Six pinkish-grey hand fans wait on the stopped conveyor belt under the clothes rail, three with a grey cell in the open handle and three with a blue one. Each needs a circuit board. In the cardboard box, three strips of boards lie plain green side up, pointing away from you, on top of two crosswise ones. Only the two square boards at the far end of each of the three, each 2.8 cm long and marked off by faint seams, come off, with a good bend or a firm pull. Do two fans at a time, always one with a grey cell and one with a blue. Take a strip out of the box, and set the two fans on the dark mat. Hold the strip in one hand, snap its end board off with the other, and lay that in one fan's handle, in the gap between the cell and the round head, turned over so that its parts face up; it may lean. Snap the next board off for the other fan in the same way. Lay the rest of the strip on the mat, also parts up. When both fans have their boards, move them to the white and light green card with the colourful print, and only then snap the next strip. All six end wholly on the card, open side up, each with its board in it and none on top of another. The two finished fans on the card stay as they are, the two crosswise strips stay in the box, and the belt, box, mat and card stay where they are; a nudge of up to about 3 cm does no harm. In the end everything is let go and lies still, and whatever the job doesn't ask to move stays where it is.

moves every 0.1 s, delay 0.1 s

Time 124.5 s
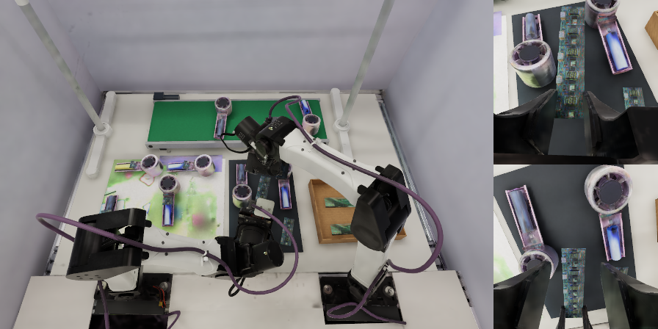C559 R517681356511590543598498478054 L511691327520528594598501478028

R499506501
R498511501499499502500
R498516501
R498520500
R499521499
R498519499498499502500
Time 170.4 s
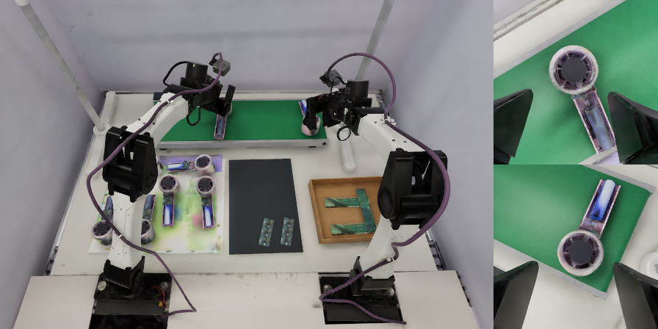C559 R558680408460559570589508544082 L479684425538561569587502451083

L502490511505499502500
L501488509505499502500
L501487508505499502500
L501487508505499502500
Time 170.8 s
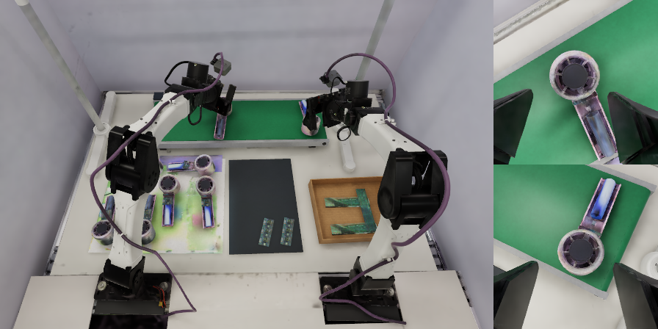C559 R558680408460559570589508544082 L479684426538561570587502451083

L500487508505498502500
L500489507504499502500
L500493505503499502500
L499498503
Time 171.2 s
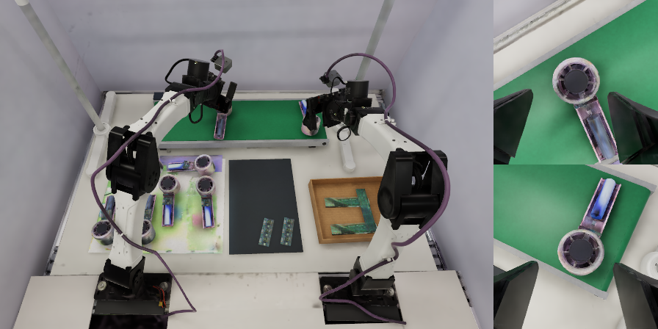C559 R558680408460559570589508544082 L480681428537559572587505451083

L499502501
L499503500
L500502500
hold
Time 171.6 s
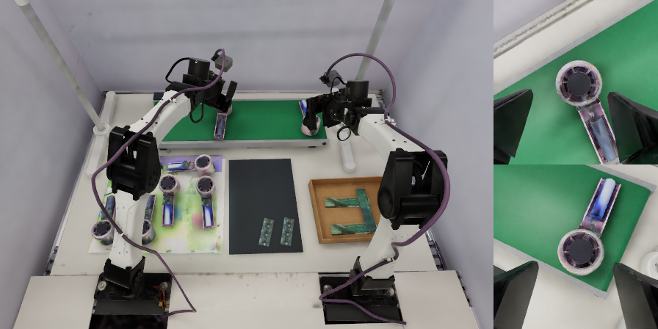C559 R558680408460559570589508544082 L479681428536559573587506452083

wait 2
R499507503 L504507502499499499500
R499514507500498500500 L507515505
R497523511 L509522509499498499500
R495529513 L509525511
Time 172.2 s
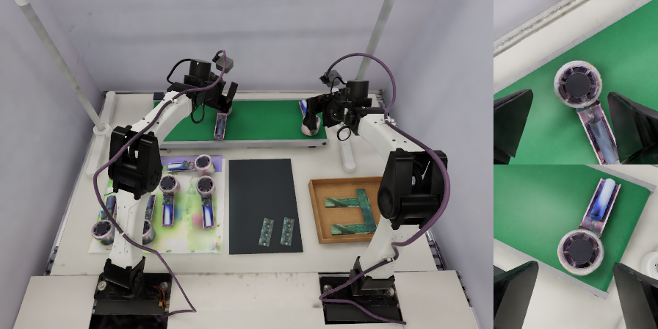C559 R558681409460559570589508544082 L480685429536560572587506451083

R494532514 L508520512501498499500
R493529512 L506512512502497498500
R493523511 L505504512503497497500
R494518509 L504498510504498497500
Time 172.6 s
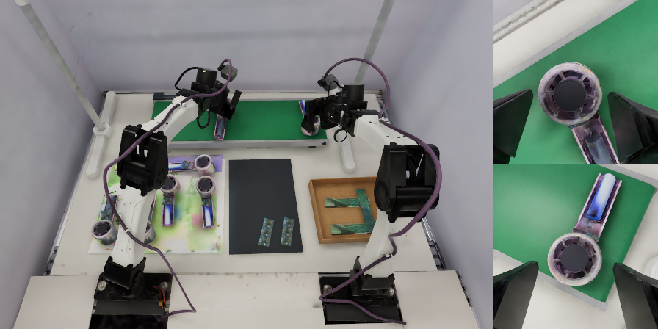C559 R558687411460560570589508544082 L482693431534562570587507452083

R494517508 L504498509503498497500
R494517507 L504500508503498497500
R493518507 L504503508502498497500
R493520506 L504505507501498498500
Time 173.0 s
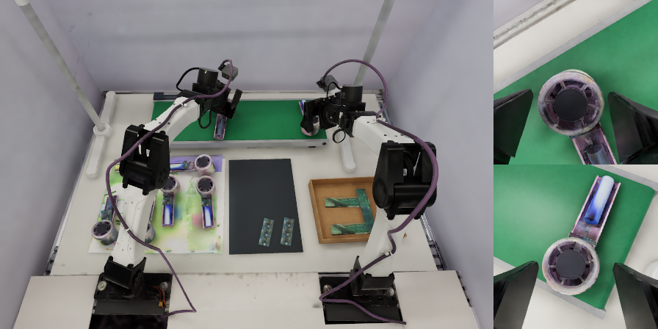C559 R558689413460559570589508544082 L483694433534560572588507452083

R493519506 L504505507
R493516505 L503501506
R493514504 L502498504501499498500
R493512503 L502495503501499497500
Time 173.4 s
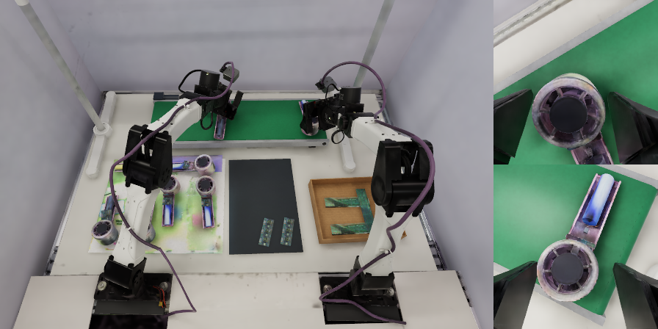C559 R558691414460559570589508544082 L483697434534561572588507452083

R493511503 L502494503502499497500
R493512502 L502495503502499497500
R493512502 L501495502501499497500
R494511502 L501497501
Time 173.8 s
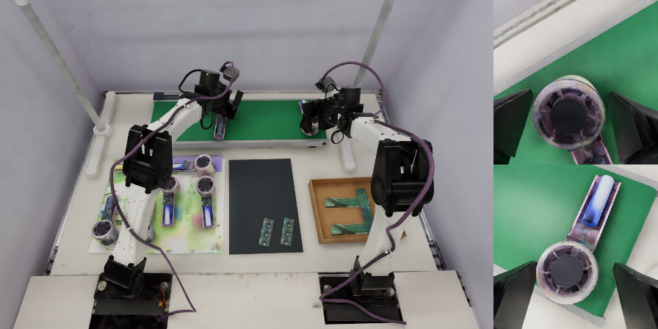C559 R558692414460559570589508544082 L484696434534560573588507453083

R496507501 L501498500
R499502501
R500498501
R501498501
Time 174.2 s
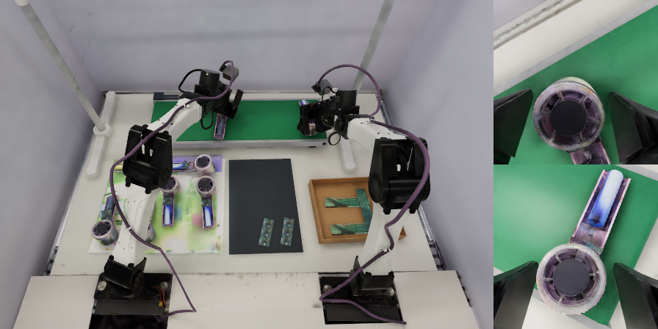C559 R556695415459559569589508545082 L484696434534559573588506454083

R501498500
hold
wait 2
R501499499499499500470 L499499500500500501469
R501499499500499500470 L499499500500500501469
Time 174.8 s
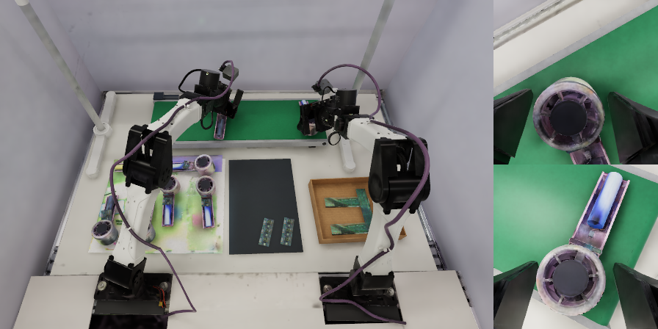C559 R556695415459559570589508545079 L484696434534559573588506454079

R500499499500499500477 L499499500500500501476
R500499499500499500494 L499499500500500501494
R500499499500499500494 L499499500500500500494
R500499499500500500494 L499499500500500500494
